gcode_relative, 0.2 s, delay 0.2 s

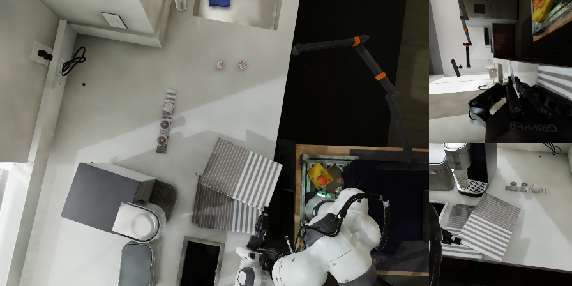R 288 -19 136, -27 -95 -16, 9 14 -99, 13. Camera 508 -186 1429, 0 -8 -100, -100 -4 0

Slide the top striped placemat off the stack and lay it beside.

G91 G1 X16.1 Y-42.3 Z0.3 A0.2 B0.2 C-9.5 S0.2
